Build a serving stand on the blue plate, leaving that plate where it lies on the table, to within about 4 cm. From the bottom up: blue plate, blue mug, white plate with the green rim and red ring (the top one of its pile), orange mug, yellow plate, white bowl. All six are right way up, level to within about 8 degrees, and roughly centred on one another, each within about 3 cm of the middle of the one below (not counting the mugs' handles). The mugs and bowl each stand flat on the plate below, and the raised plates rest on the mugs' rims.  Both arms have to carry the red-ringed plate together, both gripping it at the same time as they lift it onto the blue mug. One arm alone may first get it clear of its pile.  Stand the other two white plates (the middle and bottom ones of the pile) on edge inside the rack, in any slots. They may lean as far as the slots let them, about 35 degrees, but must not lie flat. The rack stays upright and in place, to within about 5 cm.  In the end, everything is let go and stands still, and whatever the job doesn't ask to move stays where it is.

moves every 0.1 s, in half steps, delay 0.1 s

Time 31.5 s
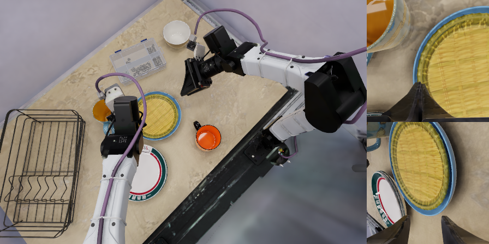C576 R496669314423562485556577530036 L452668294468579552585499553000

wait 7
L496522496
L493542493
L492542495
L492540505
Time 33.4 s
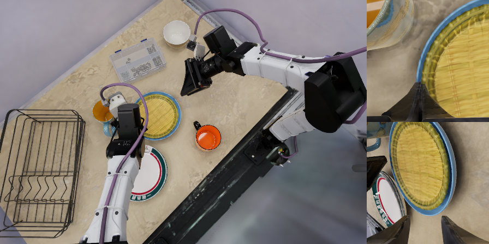C576 R496669314423562485556577530036 L451679292468579552584499554000

L499530508
L499524508
L499520508
L500520504
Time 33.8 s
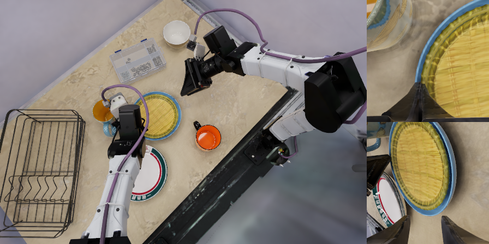C576 R496669314423562485556577530036 L451681292468579552584499554000

L500520502
L500520502
L500520500
L500518500
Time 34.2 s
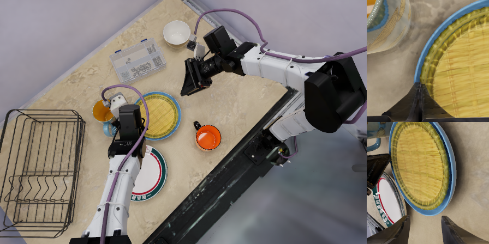C576 R496669314423562485556577530036 L451681293468578553584498554000

L500516496
L501512494
L501510492
L501508492
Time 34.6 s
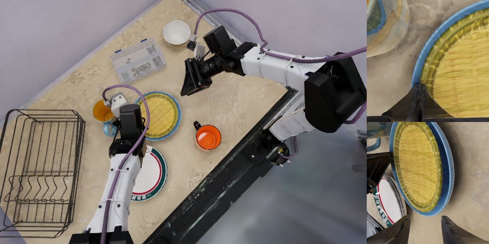C576 R496669314423562485556577530036 L451682294468578554584498554000

L501506492
L501506492
L501506492
L501506492
L501506494
L499504494
L499504494
L501504494
L501504494
L501504494
L500502496
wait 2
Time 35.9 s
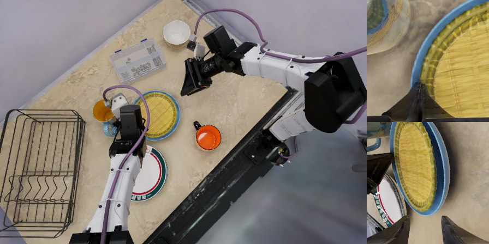C576 R496669314423562485556577530036 L451683293468579552584499554000

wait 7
L500500502
L500502504
hold
hold
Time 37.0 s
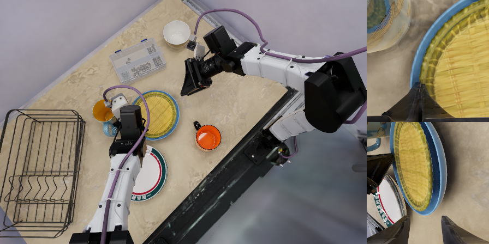C576 R496669314423562485556577530036 L451684293468579552584499554000

hold
hold
L505498506
L509498509
L511498511
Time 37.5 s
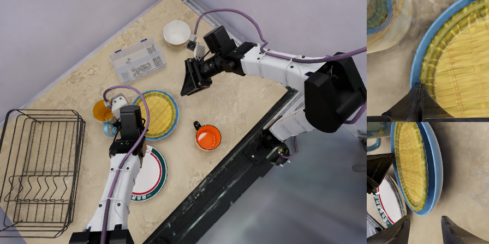C576 R496669314423562485556577530036 L450684292468579551584499554000

L515498513
L515494513
L515490513
L511490513
